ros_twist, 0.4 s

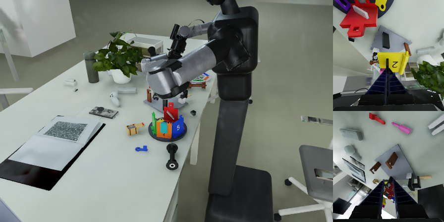R 367 -243 153, 23 46 -86, -84 -34 -41, 26. L 329 -25 190, 7 -62 -78, 100 4 5, 7. Camera -52 1177 834, 25 -80 -54, -96 -29 0

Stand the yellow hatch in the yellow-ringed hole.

right_twist: {linear: {x: -0.006, y: 0.085, z: 0.031}, angular: {x: 0.57, y: 0.87, z: -0.75}}
right_gripper: {position: 0.026}
left_twist: {linear: {x: 0.000, y: 0.000, z: 0.000}, angular: {x: 0.00, y: 0.00, z: 0.00}}
left_gripper: {position: 0.000}
